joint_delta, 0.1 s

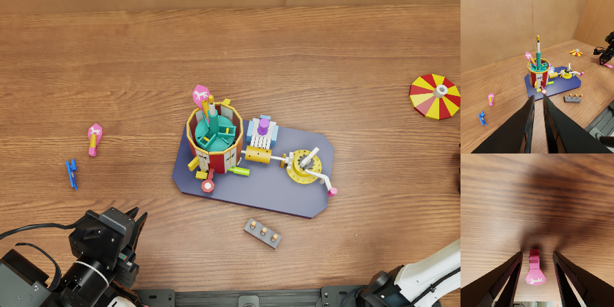R joints -45 119 79 -54 8 -51, 237 -522 15, -15 -5 -99, 11 -99 3, 46. L joints 51 27 53 -95 64 69, 139 179 281, 80 -45 -41, -50 -87 -2, 14. Camera 30 36 886, 33 -1 -94, -2 -100 0

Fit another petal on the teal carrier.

R500504503490497500501
